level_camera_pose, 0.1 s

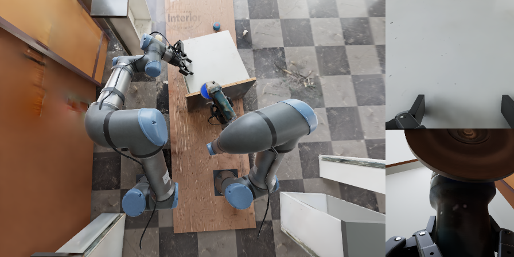R 155 648 254, -39 -64 66, -89 9 -44, 58. L 15 755 486, 77 64 -1, 10 -13 -99, 87. Camera 975, 2 99 12, 100 -2 0
R539662313461436566411509456058 L504689372577564499510487401087

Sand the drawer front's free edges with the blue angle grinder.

R541662314462436566410509456016 L504690371577564498509486401087
